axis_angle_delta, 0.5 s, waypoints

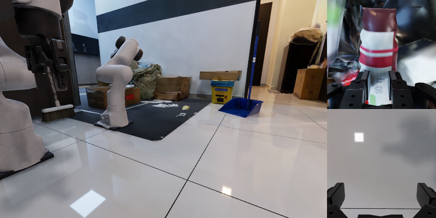R 330 -242 315, 0 0 -100, -100 0 0, 85. L -503 736 243, -15 -24 -96, 86 -51 -1, 19. Camera 740 -413 347, -48 84 -24, 87 50 0

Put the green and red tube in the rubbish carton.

left position: -2.7 -0.3 -7.9; rotation: 0.40 -0.72 -0.56 2.0; gripper: 0.0
